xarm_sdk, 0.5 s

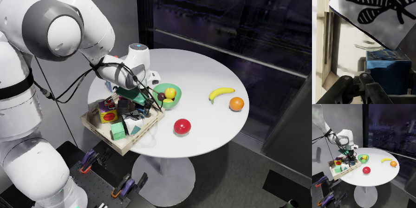R 492 43 49, 0 2 -100, -9 100 2, 45. Camera -33 -419 773, 58 41 -70, 58 -81 0
arm.set_servo_cartesian([492.3, 43.2, 49.0, 178.8, 0.0, -174.7])
arm.set_gripper_position(440)

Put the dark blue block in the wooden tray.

arm.set_servo_cartesian([498.8, 42.6, 44.9, 179.7, -0.2, -175.6])
arm.set_gripper_position(57)
